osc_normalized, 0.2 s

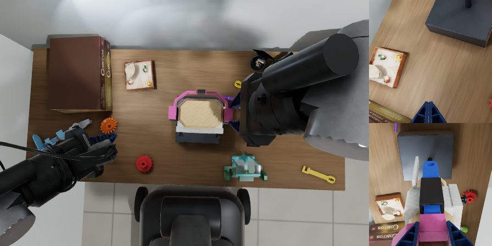R 342 -74 346, 1 26 -97, -100 3 0, 26. L 294 211 222, 45 -48 -76, -88 -39 -27, 0. Camera 292 5 858, 6 4 -100, 1 -100 -4

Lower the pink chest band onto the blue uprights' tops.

[0.000, 0.000, -0.013, 0.000, 0.000, 0.000, 0.76, 0.000, 0.000, 0.000, 0.000, 0.000, 0.000, 1.00]
